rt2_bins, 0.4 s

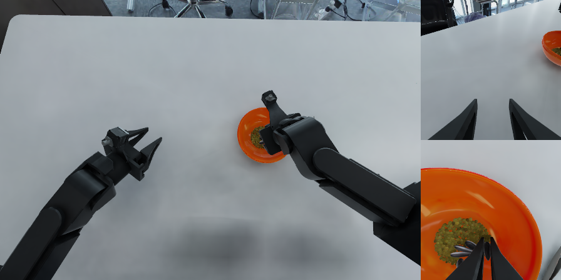R 485 -147 28, 30 2 -95, 42 -90 12, 7. L 453 165 100, 72 -51 -47, -58 -81 0, 39. Camera 349 22 552, 21 1 -98, 1 -100 0

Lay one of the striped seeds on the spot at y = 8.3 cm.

0 120 129 146 128 129 128 239 128 128 128 128 128 128 153
